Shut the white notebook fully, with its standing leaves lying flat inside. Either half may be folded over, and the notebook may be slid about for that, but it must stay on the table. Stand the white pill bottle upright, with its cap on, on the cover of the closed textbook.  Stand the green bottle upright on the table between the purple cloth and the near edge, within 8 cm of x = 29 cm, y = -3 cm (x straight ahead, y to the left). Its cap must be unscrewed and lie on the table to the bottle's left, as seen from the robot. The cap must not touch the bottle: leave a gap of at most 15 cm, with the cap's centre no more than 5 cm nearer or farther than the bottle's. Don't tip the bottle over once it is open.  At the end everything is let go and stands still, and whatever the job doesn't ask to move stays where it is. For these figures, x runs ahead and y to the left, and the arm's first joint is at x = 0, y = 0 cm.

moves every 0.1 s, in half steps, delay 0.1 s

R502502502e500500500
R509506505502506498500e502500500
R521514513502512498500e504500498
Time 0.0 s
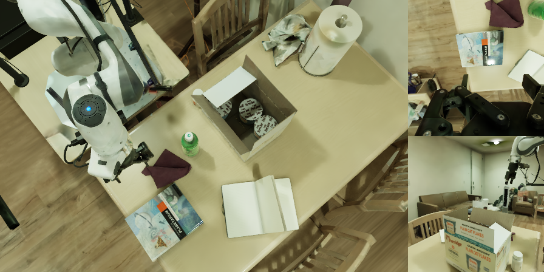C574 R450752292508598481585504553087e390684412

R534522520504520497500e508500499
R549532528507526495500e512498497
R560542536507532493500e516498498
R568550540509540491500e519498496
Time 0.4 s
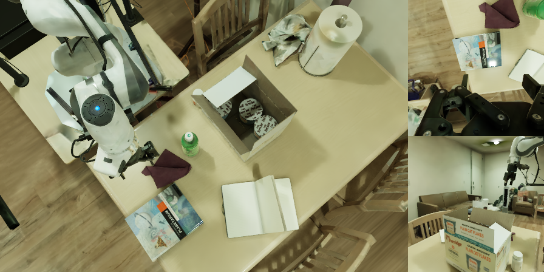C574 R455755296507598483590501544087e391684412

R571556545509546491500e521498496
R572562551509550491500e521498496
R572566557511554493500e523498497
R571570563511556493500e522498499
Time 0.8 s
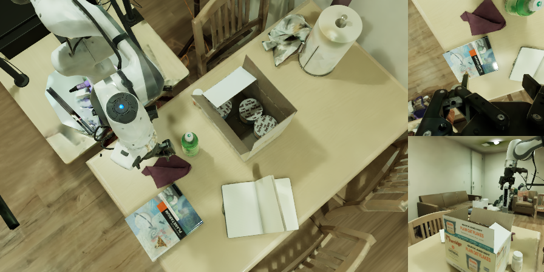C574 R466764305506599487598497522087e394684412

R568572567511560493500e524498499
R566574568511562493500e524500499
R560574570511562495500e524500499
R552572571510562497500e522500499
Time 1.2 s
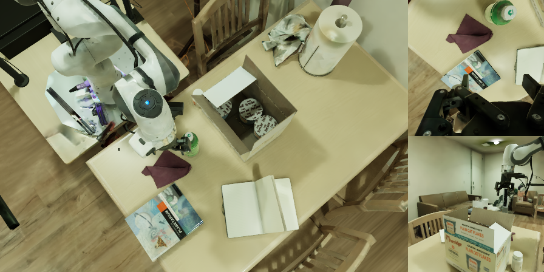C574 R476775316504600492600495492087e397684411

R546572570510562497500e522500501
R540568567510560499500e522500501
R534566565508558499500e520500500
R529560560508554501500e518500500
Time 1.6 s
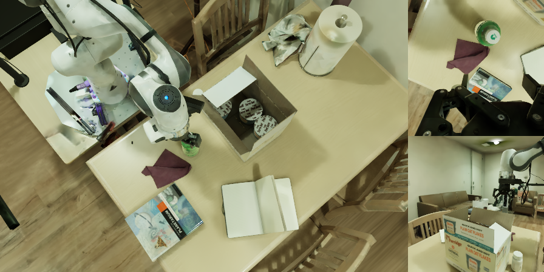C574 R482786328502600496593497464087e400684411

R524554553506550501500e516500502
R519546547506544501500e516500502
R516540538504538500500e514500502
R511530527502530498500e510500501
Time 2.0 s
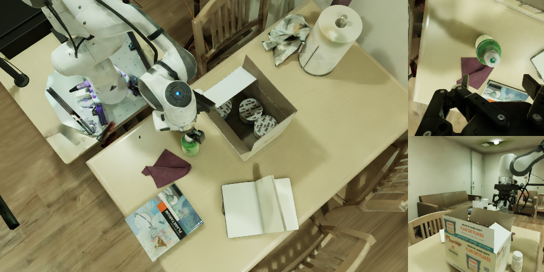C574 R485793336499600499583500444087e402684411

R508522517502522498500e508500501
R507512509502514498500e506500501
R506506503500510498500
R506504499500506498500
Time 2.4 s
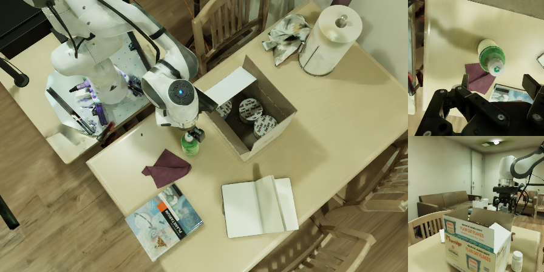C574 R485795339499600500579501439087e402684411

R506504499500506498500
R506504499
R506504499
R504502498
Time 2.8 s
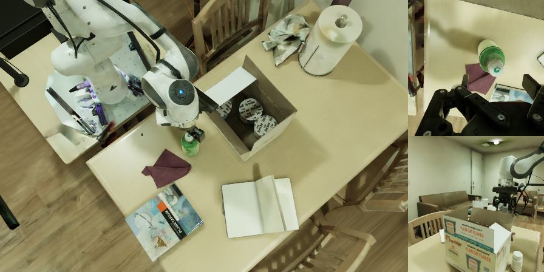C574 R486796339499600500578501438087e403684411

R504502498
hold
hold
hold
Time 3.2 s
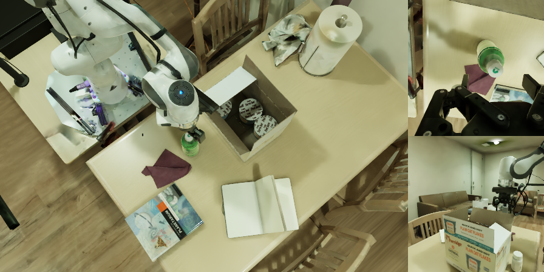C574 R486796338500600500577501437087e403684411

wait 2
R500512498500500500491
R502526496500500500491
R502536496500500500486
R502542496500498500492
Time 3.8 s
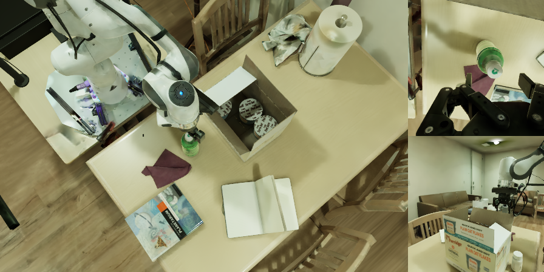C574 R487798338500600500577500436075e404684410

R500538496500498500488
R500534496500498500494
R498528496500498502491
R498526496500498502495
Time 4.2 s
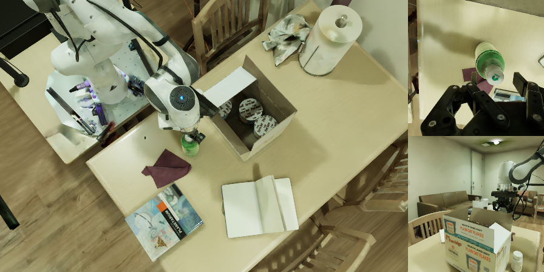C574 R487803338501600501577500436063e406684407

R498522496498498502492
R497518496
R494512497498498502460
R494506497498498502460
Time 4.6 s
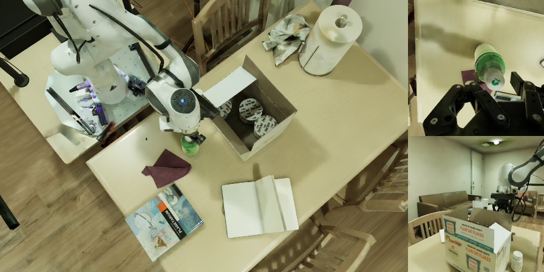C574 R488806338501600501577500437052e407684405

R494502497498498502460
R494502497498498502460
R494502497498498502466
R494502497498498502469
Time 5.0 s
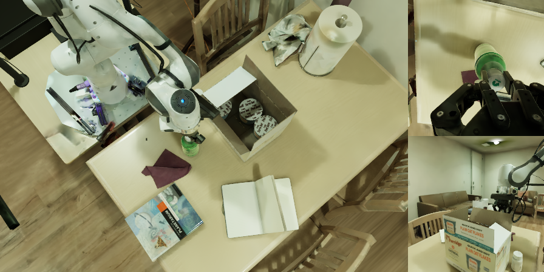C574 R488806338501600501577500437031e407684405

R494502497498498502469
R494502497498500502469
R494502497
R494502497
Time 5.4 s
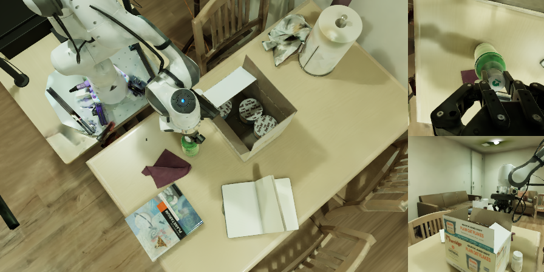C574 R488806338501600501578500437031e407684406

R494502499
R494502499
R492480499
R490456499
R462446499
R436434498500504502490
R423432501
R409442503
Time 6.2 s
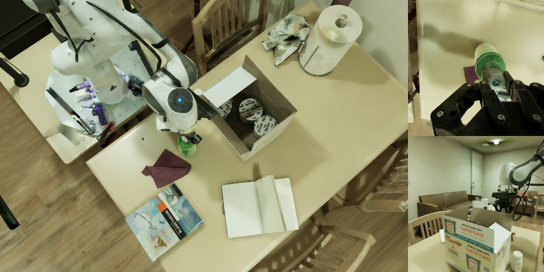C574 R482803336499600500576501435031e404684409

R403454506500500498490
R396466510
R422470513
R424472513502500496490
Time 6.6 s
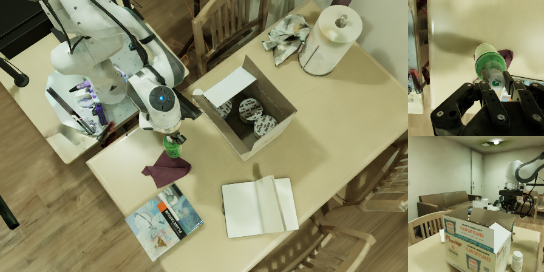C574 R468801335498600499575501433031e398685417

R422472513
R412472511503500494490
R402472510503500494490
R398470510502500496490
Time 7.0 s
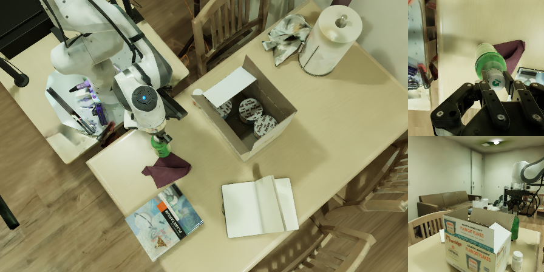C574 R456801336498600500573501431031e393687425

R414470510
R418474510500498496490
R418478508500498496490
R431494508
